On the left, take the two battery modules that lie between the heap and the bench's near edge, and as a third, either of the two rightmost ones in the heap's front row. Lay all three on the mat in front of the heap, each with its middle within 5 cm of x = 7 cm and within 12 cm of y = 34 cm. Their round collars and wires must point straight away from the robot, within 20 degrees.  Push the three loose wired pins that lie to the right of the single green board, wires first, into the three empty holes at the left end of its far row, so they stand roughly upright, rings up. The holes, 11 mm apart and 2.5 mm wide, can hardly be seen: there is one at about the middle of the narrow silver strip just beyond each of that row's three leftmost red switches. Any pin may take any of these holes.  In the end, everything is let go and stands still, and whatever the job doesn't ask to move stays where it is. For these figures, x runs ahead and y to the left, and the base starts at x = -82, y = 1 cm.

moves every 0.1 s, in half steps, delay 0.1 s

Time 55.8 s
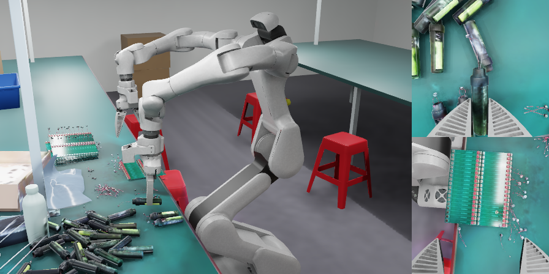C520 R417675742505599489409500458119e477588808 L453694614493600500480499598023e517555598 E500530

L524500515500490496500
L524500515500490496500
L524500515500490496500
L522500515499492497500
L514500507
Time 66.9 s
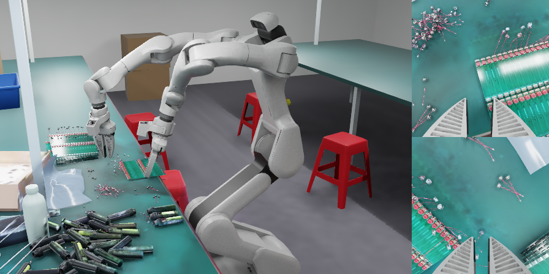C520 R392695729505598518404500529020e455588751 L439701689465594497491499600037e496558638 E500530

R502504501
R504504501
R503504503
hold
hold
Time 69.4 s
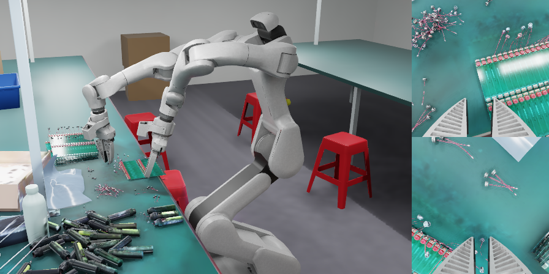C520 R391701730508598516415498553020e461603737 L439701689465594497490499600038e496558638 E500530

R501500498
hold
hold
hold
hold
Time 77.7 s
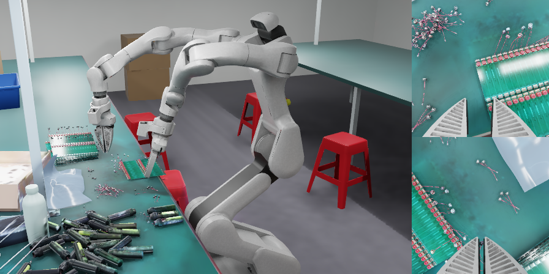C520 R392686723504600494403505523006e456582770 L439701689465594497490499600038e496558638 E500530

R516488474461510496495
R519494473461510496495
R521496474462512494495
R522498474462512494495
R522500474462512494495
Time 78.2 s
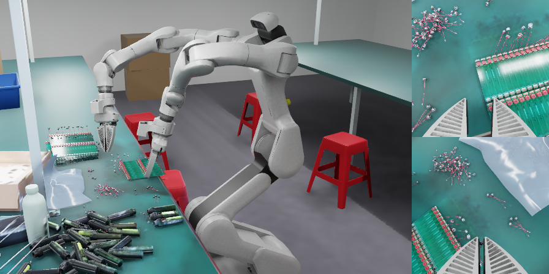C520 R395682714504591459405517527006e462586788 L439701689465594497490499600038e496558638 E500530

R524500475464514493495
R526502476464514493495
R528504476462514492495
R530506477462516492495
R530508477465516491495
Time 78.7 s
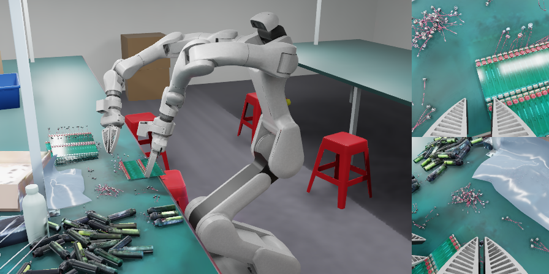C520 R400681707502574433409530530006e470593799 L439701689465594497490499600038e496558638 E500530

R532510478465516491495
R533512476465516491495e543544529
R536514479466516489495
R545526483467518486495
R542522479467518486495
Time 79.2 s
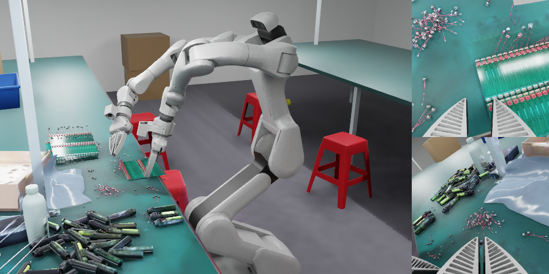C520 R406680699495548412416545529006e480602806 L439701689465594497490499600038e496558638 E500530

R540522479466516487495
R541526477470514489495
R537530480474512488495
R532526482480510490495
R521520491489506494495
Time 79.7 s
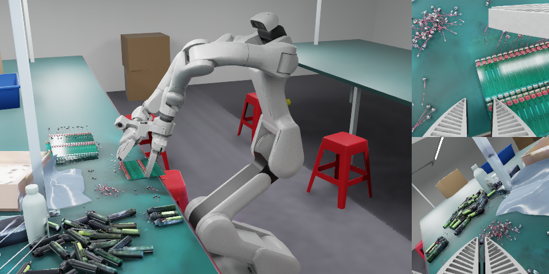C520 R414683692485522404424560525006e486612806 L439701689465594497490499600038e496558638 E500530

R513520494495502496495
R504520495
R505518493
R504514495499502497495
R502512494
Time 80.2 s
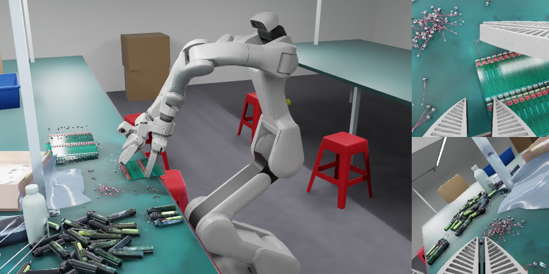C520 R415687690485520403425561524006e486615805 L439701689465594497490499600038e496558638 E500530

R501514496497502497495
R501514496
R504514495
R501508498
hold
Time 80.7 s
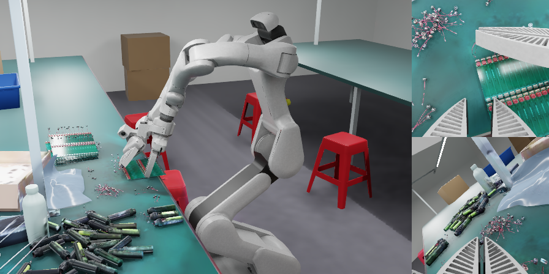C520 R416689689485519403425562524006e486618803 L439701689465594497490499600038e496558638 E500530

hold
hold
hold
hold
hold
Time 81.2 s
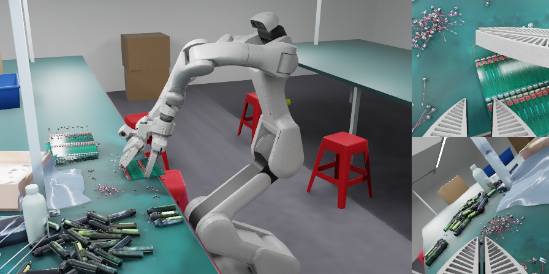C520 R415689689484519403426562524006e486618803 L439701689465594497490499600038e496558638 E500530

R502504501
R503508503
R503510503
R503512503
R504508501
R502504501
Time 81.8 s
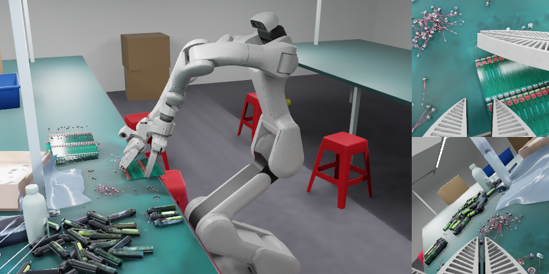C520 R416691690484519403426563524006e486619802 L439701689465594497490499600038e496558638 E500530

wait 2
R502504501
R502506501
R502506501
R502506501
R502504501
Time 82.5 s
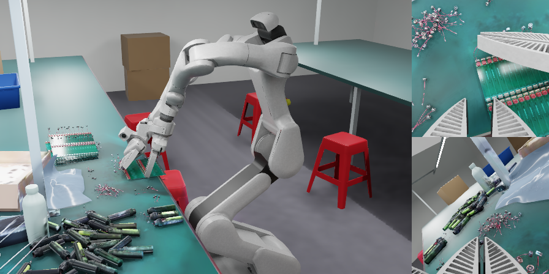C520 R416692690484519403426563524006e486619802 L439701689465594497490499600038e496558638 E500530

hold
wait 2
R500504500
R499504502
hold
hold
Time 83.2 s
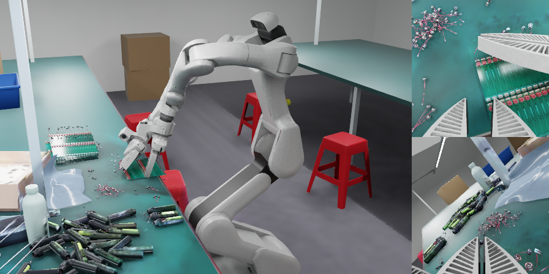C520 R416692690484519403426563524006e486620802 L439701689465594497490499600038e496558638 E500530

hold
hold
R500502500
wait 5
R500504500
R500506500
R501504498
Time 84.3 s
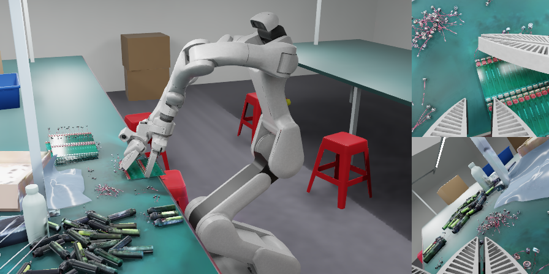C520 R416693690484519403426563524006e486620801 L439701689465594497490499600038e496558638 E500530

R500504500
hold
hold
hold
hold
R500500500
R498498499
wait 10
R498498499
R496498499
hold
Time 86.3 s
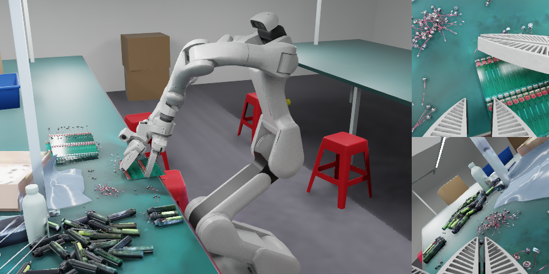C520 R416693690484519403426563524006e486620801 L439701689465594497490499600038e496558638 E500530

hold
hold
hold
hold
hold
hold
hold
R496498500
R496498500
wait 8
R496498499
R496498499
R496498499
R496498499
R496498500
R496498500
R496498499
R496498499
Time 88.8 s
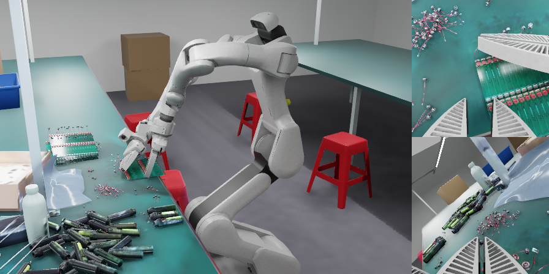C520 R415693690485519403426563524006e486620801 L439701689465594497490499600038e496558638 E500530

R496498500
R496498500
R496498499
R497496497
R496496499
R496496499
R496496499
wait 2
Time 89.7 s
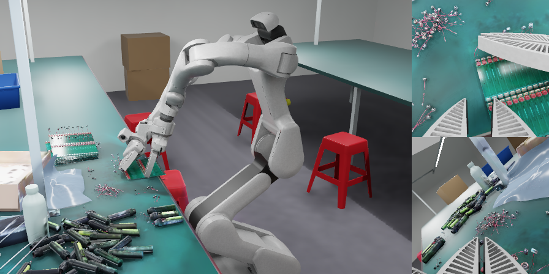C520 R415693690484519403426563524006e486620800 L439701689465594497490499600038e496558638 E500530

hold
hold
R500500500
R500502500
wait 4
R502502501
R502504501
R502504501
hold
hold
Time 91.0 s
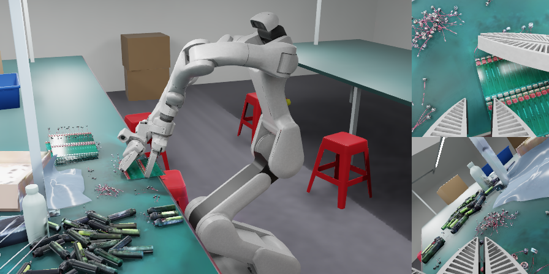C520 R415694690484519403426563524006e486621800 L439701689465594497490499600038e496558638 E500530

hold
R500504500
R500508500
R500508500
R500510500
R502508501
R502508501
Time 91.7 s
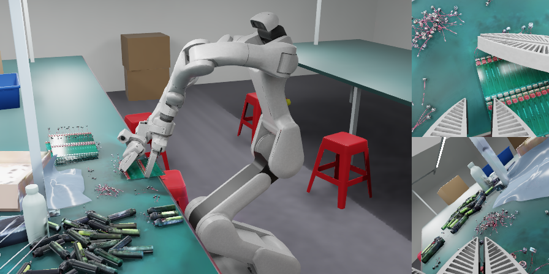C520 R415694689484518403426563524006e486622799 L439701689465594497490499600038e496558638 E500530

R502508501
R502506501
R502506501
R502506501
R502506501
R502506501
R502506501
R502506501
R502506501
R502506501
R504506501
R504506501
R502504501
R502504501
R502504501
R504504501
R504506501501500498514
R502504501501500498511
R502504501500500500508
hold
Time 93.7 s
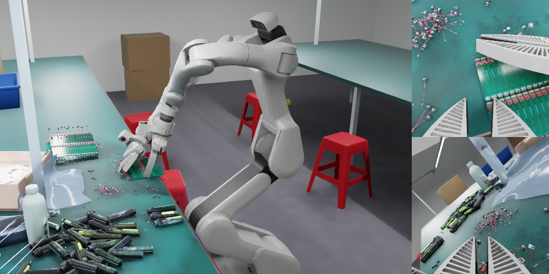C520 R415696689484519403426563524016e486622800 L439701689465594497490499600038e496558638 E500530

hold
hold
R504490525502498501500
R507482550506496502500
R505482549518484504507
R499482536526474505507
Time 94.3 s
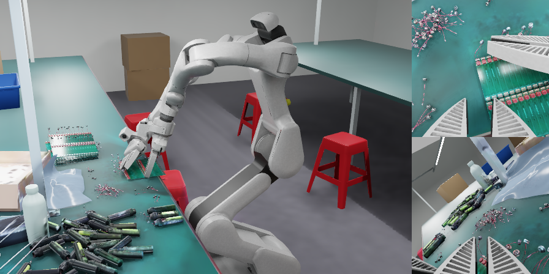C520 R417695696489524404424561524018e485618802 L439701689465594497490499600038e496558638 E500530

R488474526528474506500
R487476523527474508500
R489478519527472508500
R487480519529472509500
R488478515527472508500
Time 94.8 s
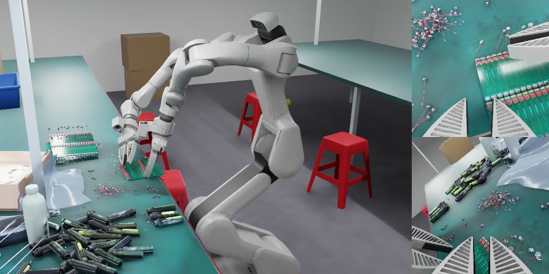C520 R417691703511548413416551518022e477607800 L439701689465594497490499600038e496558638 E500530

R488476515528474506500
R490480515528474506500
R490478515527472508500
R493482519528472510500
R495482519528472510500
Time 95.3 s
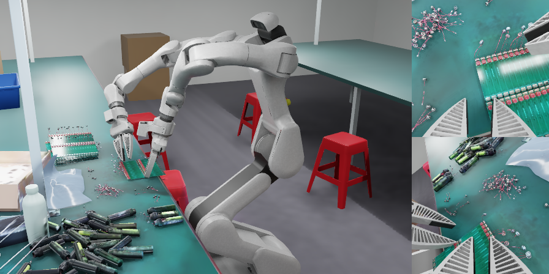C520 R416688707526567431411544509022e469600793 L439701689465594497490499600038e496558638 E500530

R497484520526472512500
R498486523526472512500
R503488527525472514500
R503488527524472515500
R506488530524472515500
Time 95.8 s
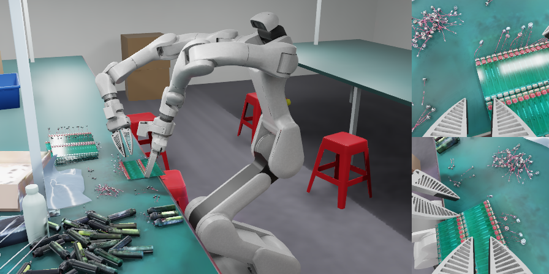C520 R417686715533585459406533493022e463590788 L439701689465594497490499600038e496558638 E500530

R507490533523472517500
R509492538523472519500
R509494540522472521500
R512496543520474520500
R513498545519474522500e510452525
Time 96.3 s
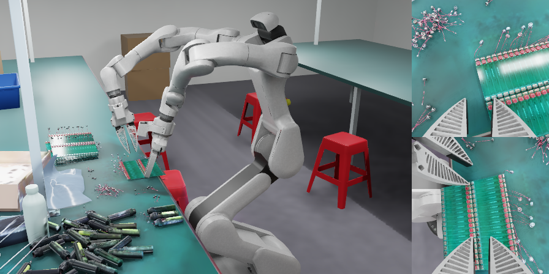C520 R422687725525596486406521475022e463581790 L439701689465594497490499600038e496558638 E500530

R514500548519472524500e516452532
R509492544516472527500
R515498546514474525500
R519500547514474525500
R514502542514474525500
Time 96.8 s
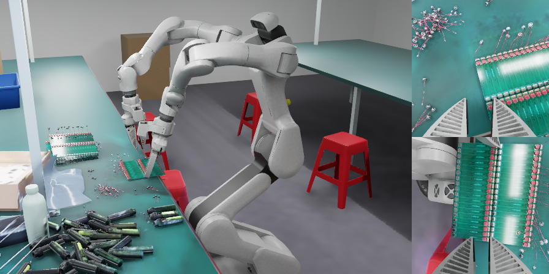C520 R427689739505600506412508454022e467573797 L439701689465594497490499600038e496558638 E500530

R513502535512478519500e516476519
R509502527509484516500e512478513
R497504514506488513500
R495510507504494508500
R497514507502496505500
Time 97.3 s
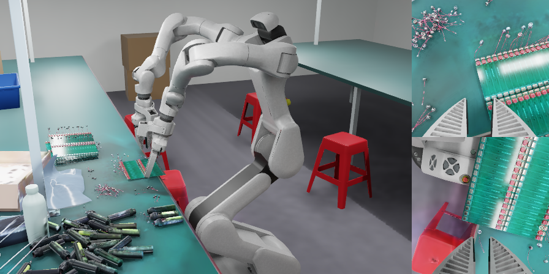C520 R430691745493599513418502443022e470570801 L439701689465594497490499600038e496558638 E500530

R501516509
R502512507501498503500
R500512506503498503500
R500512506
R502512505501496503500
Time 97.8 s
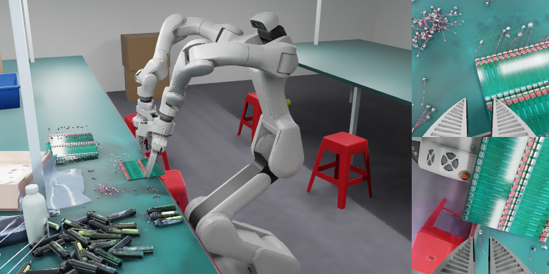C520 R431694746490598515419501442022e470571801 L439701689465594497490499600038e496558638 E500530

R500510506
R500506504
hold
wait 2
R497512503502498501496
R497522503
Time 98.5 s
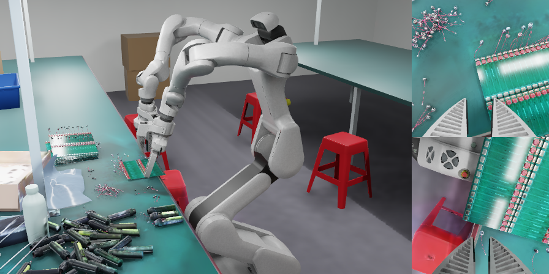C520 R431696747489598515420500440020e470572801 L439701689465594497490499600038e496558638 E500530

R496522500504500500500
R494516498
R498514499
R500512500
R500506496
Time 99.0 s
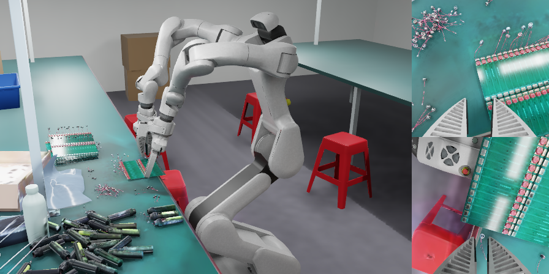C520 R430701748489598517420502440018e468574799 L439701689465594497490499600038e496558638 E500530

R500504496
R500506496
R500508496
R500508496
R499504497
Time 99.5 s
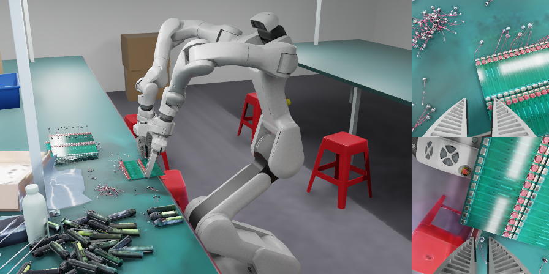C520 R430703748489598517420502440018e468575798 L439701689465594497490499600038e496558638 E500530

hold
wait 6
R501498496501498498495
R502498494501498498495
R502498494500500500486
R504498495500500500488
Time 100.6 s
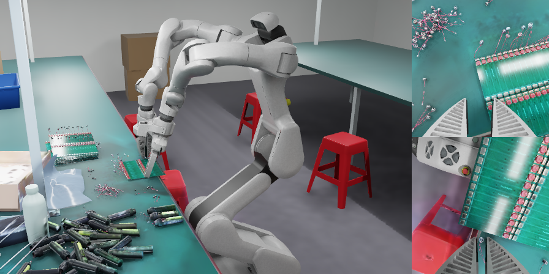C520 R430703748489598518420502439009e467575798 L439701689465594497490499600038e496558638 E500530

R501498496498500499495
R501498496498500499495
R499498497500500500495
hold
hold
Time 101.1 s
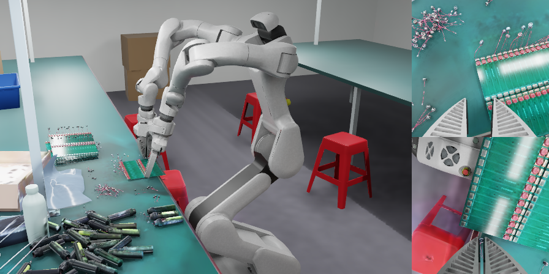C520 R430703747489598517421502439006e468574798 L439701689465594497490499600038e496558638 E500530

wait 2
R497462497498502499495
R496424492495504496495
R488428474483508489495
R481448459473514486495
R474466454470516484495
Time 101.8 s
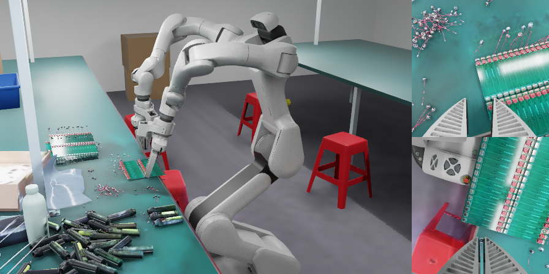C520 R429690742497600507417502444006e471572801 L439701689465594497490499600038e496558638 E500530

R478480456470516483495
R483488460471516481495
R487492461472516479495
R487494461471516481495
R487496461471516481495
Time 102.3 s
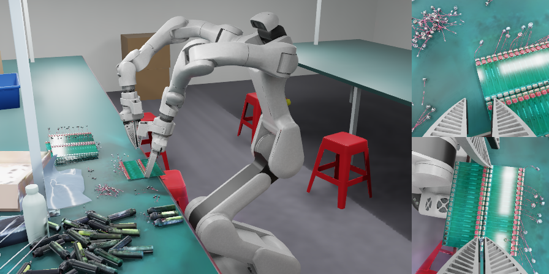C520 R423685731511598482411502455006e472575803 L439701689465594497490499600038e496558638 E500530

R488498464473516481495
R489500466472518483495
R492500463472518483495
R494502466472518483495
R495504468473520486495
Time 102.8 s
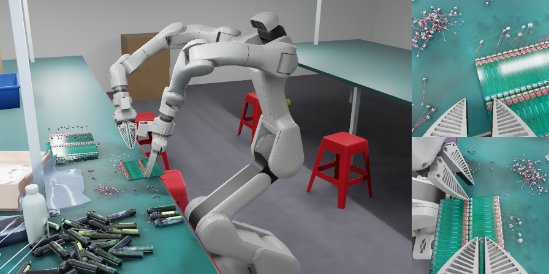C520 R419681718520585451404506471006e472583802 L439701689465594497490499600038e496558638 E500530

R497506469473520486495
R497506469473522488495
R498510471473522488495
R500508472472524490495
R502512473474524490495
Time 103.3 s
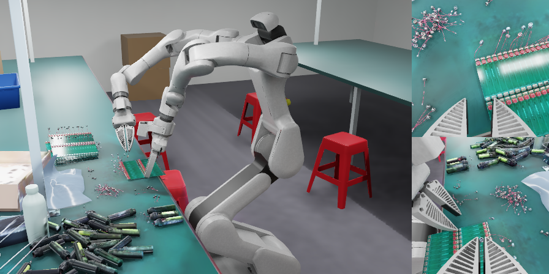C520 R417680709516566427401511489006e475590804 L439701689465594497490499600038e496558638 E500530

R505510474474524490495
R505512474474526490495
R507512475474526490495
R509512476476526491495
R510514474476526491495
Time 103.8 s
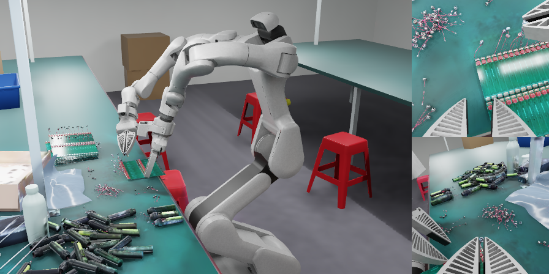C520 R416681702503548412402518507006e480597807 L439701689465594497490499600038e496558638 E500530

R510512474473526492495
R510518472475524493495
R512522473478520492495
R513518477483514494495
R510522485493508495495
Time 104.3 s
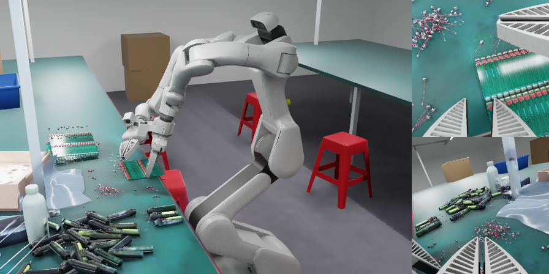C520 R416683695484527405407528524006e484605808 L439701689465594497490499600038e496558638 E500530

R506520489
R503514491
R501512492
R500510494497502501495
R500510494
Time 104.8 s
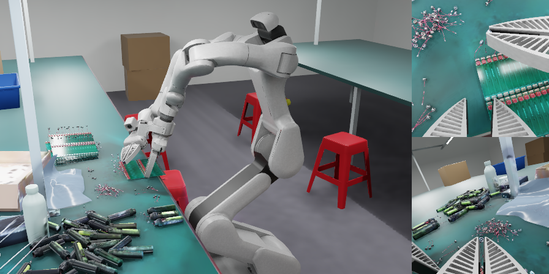C520 R417686693483526405407529525006e484608807 L439701689465594497490499600038e496558638 E500530

R502514494
R500510494
R502506494
R503502497
hold
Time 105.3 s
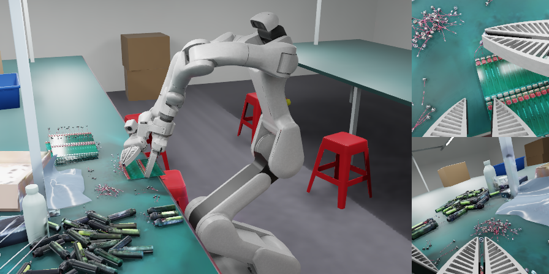C520 R416688692482525405408529525006e483610805 L439701689465594497490499600038e496558638 E500530

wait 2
R504506500
R506508500
R504508501
R504508501
R504510500
